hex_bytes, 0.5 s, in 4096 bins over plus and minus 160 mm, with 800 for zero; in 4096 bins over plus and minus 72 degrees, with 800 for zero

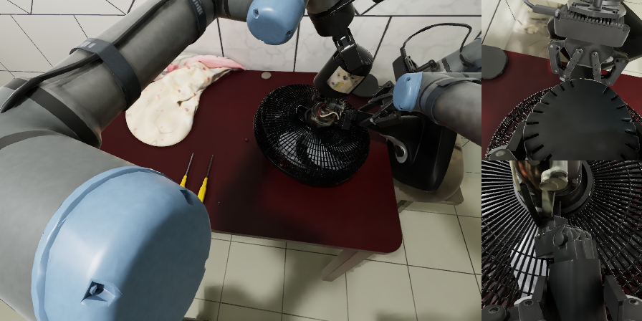R 314 588 514, -63 76 11, 18 0 98, 49. L 226 393 518, 52 85 8, 8 5 -100, 82. Camera 742, -7 84 54, 100 8 0

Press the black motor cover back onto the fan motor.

800800800800800800E6C7DF8328997FC7F1802881
